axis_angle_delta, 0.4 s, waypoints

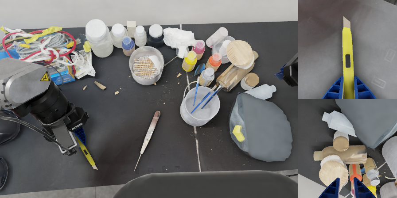R 362 -303 205, 11 14 -98, -67 74 3, 17. L 230 207 12, -47 -27 -84, -50 86 0, 12. Camera 141 14 885, 23 -1 -97, -3 -100 0

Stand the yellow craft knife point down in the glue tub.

right position: 0.0 0.0 0.0; rotation: 0.61 -0.04 0.79 0.1; gripper: 1.7
left position: 0.5 -1.7 4.3; rotation: -0.17 -0.71 -0.69 9.5; gripper: 0.0
